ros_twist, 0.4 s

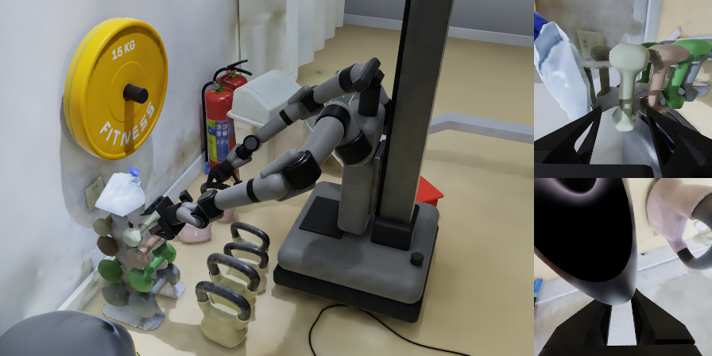R 585 -75 157, 62 25 -74, 0 95 32, 26. L 509 438 372, 85 1 -53, -53 -1 -85, 70. Camera -276 1480 1393, 31 -77 -56, -93 -37 0

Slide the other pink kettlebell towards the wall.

right_twist: {linear: {x: 0.038, y: -0.024, z: -0.017}, angular: {x: 0.00, y: 0.06, z: -0.39}}
right_gripper: {position: 0.000}
left_twist: {linear: {x: 0.000, y: 0.000, z: 0.000}, angular: {x: 0.00, y: 0.00, z: 0.00}}
left_gripper: {position: 0.070}
